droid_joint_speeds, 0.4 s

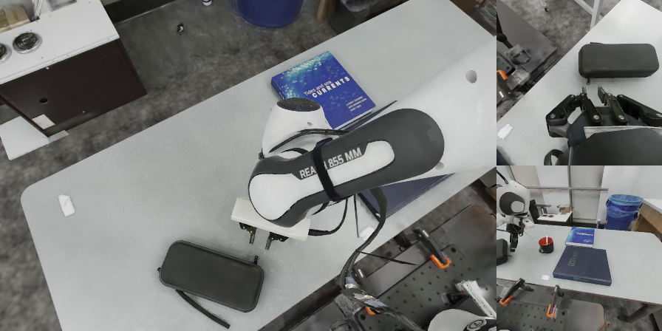R joints -22 27 41 -136 17 143 51, 392 236 73, -33 38 -86, 75 66 0, 29. Camera 314 316 768, 33 -20 -92, -52 -85 0

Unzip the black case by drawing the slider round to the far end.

[0.11, 0.14, -0.06, -0.01, -0.04, 0.16, 0.03, 0.65]
